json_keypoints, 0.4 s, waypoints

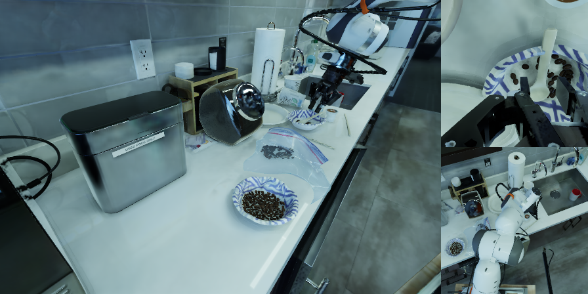R 637 -144 67, 5 37 -93, -100 6 -3, 34. Camera 81 566 402, 75 -38 -54, -44 -90 1
{"arm": {"points": [630.5, -188.5, 178.5, 663.9, -145.6, 68.1, 609.8, -142.6, 66.2]}}

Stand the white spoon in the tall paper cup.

{"arm": {"points": [630.6, -177.7, 144.4, 658.7, -135.1, 32.5, 604.9, -133.5, 32.6]}}
